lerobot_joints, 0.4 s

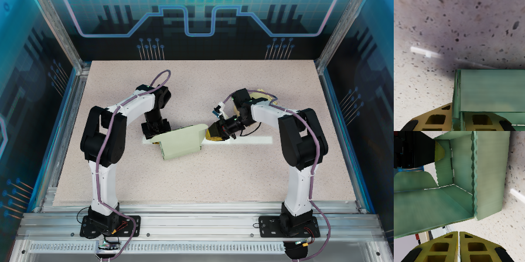R joints 20 115 74 -38 -61 13, 307 -33 84, -23 85 -47, 11 -46 -88, 0. L joints -21 118 87 -67 7 -38, 317 158 33, -18 -5 -98, 29 -96 -1, 6. Camera -167 7 946, 50 0 -86, 0 -100 0
{"right_j1.pos": 20.4, "right_j2.pos": 115.0, "right_j3.pos": 73.5, "right_j4.pos": -37.9, "right_j5.pos": -60.6, "right_j6.pos": 13.3, "right_grip.pos": 0, "left_j1.pos": -21.5, "left_j2.pos": 118.3, "left_j3.pos": 86.9, "left_j4.pos": -67.1, "left_j5.pos": 6.9, "left_j6.pos": -38.0, "left_grip.pos": 6}

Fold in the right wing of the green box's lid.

{"right_j1.pos": 20.4, "right_j2.pos": 117.8, "right_j3.pos": 75.2, "right_j4.pos": -38.9, "right_j5.pos": -64.6, "right_j6.pos": 10.5, "right_grip.pos": 0, "left_j1.pos": -21.5, "left_j2.pos": 118.3, "left_j3.pos": 86.9, "left_j4.pos": -67.1, "left_j5.pos": 7.1, "left_j6.pos": -38.0, "left_grip.pos": 0}
